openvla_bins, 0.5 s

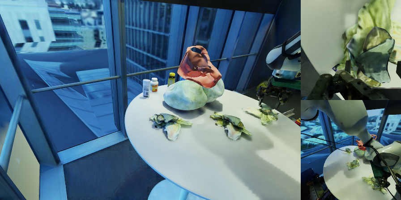R 653 31 809, -4 87 48, -91 -24 35, 76. Camera 444, 5 -87 -48

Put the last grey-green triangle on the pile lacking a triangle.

130 88 97 129 128 128 255
